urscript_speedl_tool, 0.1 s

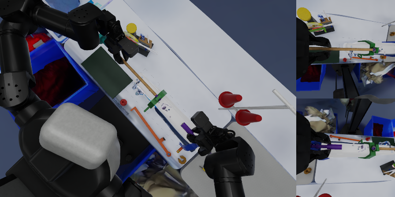R 201 857 -104, -26 97 2, 72 18 67, 23. L -118 854 242, 10 95 -30, -72 -14 -68, 14. Camera 1104, 0 100 7, 100 0 0

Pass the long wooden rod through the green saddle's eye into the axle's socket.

speedl(in_tool([0.000, 0.000, 0.000, 0.00, 0.00, 0.00]), a=5) # right
rq_move(255) # right
speedl(in_tool([0.045, 0.000, 0.013, 0.00, 0.00, 0.00]), a=5) # left
rq_move(255) # left
